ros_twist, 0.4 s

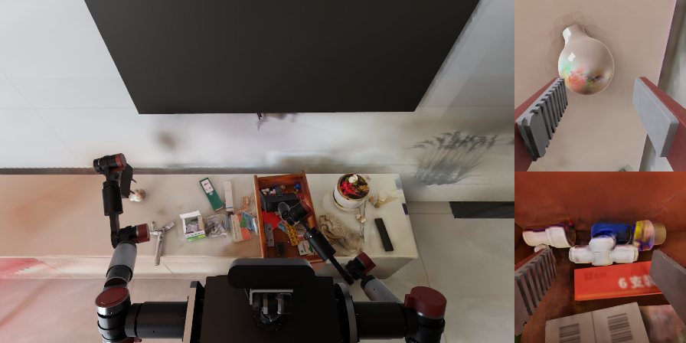R 583 -52 54, 76 11 -65, 14 -99 -1, 62. L 589 608 107, 27 0 -96, 96 0 27, 46. Camera -102 19 1236, 57 1 -82, 0 -100 -1

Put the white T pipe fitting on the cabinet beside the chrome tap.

right_twist: {linear: {x: 0.037, y: -0.001, z: -0.027}, angular: {x: 0.00, y: 0.00, z: 0.00}}
right_gripper: {position: 0.060}
left_twist: {linear: {x: 0.000, y: 0.000, z: 0.000}, angular: {x: 0.00, y: 0.00, z: 0.00}}
left_gripper: {position: 0.045}
